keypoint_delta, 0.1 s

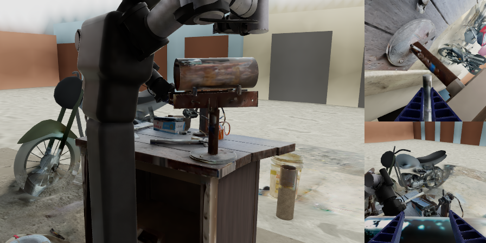R 154 -115 1300, -31 6 95, 95 0 31, 59. L -22 207 1500, 67 65 -37, 74 -60 29, 10. Camera 417, 0 19 98, 100 0 0

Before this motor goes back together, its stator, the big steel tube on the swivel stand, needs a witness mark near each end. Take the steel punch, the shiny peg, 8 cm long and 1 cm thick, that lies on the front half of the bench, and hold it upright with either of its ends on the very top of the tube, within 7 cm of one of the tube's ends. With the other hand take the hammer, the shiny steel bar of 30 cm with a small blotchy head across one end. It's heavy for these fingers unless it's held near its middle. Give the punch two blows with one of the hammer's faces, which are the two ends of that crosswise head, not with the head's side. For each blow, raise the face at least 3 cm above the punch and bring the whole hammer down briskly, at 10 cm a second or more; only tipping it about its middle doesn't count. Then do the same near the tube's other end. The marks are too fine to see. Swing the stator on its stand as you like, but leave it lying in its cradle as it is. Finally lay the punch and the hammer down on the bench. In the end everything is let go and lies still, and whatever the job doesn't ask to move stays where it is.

R494502524503498500488499498 L521461510503487487520472487
